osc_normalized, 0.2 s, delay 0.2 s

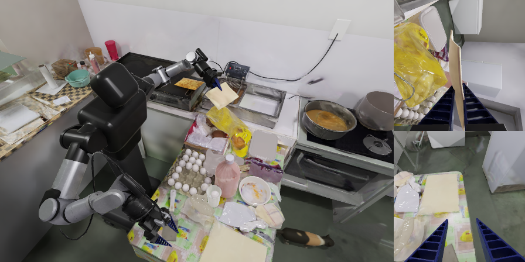R 486 -376 251, 79 -7 -61, -9 -100 0, 51. L 402 461 376, 84 -42 -35, 32 -15 94, 15. Camera 661 -565 1108, -26 64 -72, 93 38 0

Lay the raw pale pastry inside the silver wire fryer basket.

[0.000, 0.000, 0.000, 0.000, 0.000, 0.000, 0.02, -0.004, 0.108, -0.009, 0.008, 0.005, 0.046, 0.76]
